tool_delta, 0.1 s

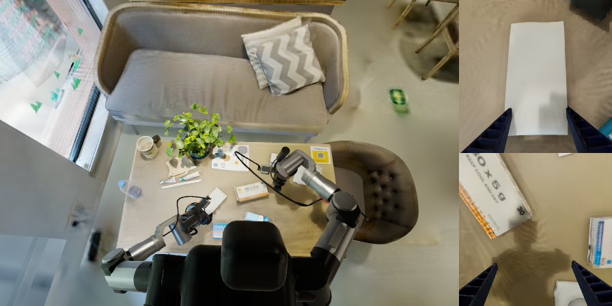R 248 1246 362, -13 99 3, 25 1 97, 94. L -117 1327 222, 37 80 46, 78 0 -63, 68. Camera 1355, 0 92 38, 100 0 0

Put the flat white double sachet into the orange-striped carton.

R500500500500500500501 L510500491500501500491
